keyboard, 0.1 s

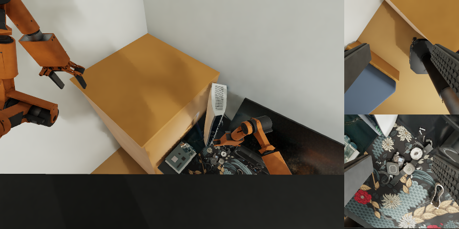R 278 878 352, 0 99 17, 100 0 -2, 71. L -360 439 405, 1 100 -1, 100 -1 -1, 73. Base. Camera 1039, -1 84 54, 100 1 0

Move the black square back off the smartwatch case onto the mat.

R> a10 f26 s11 q1 l1
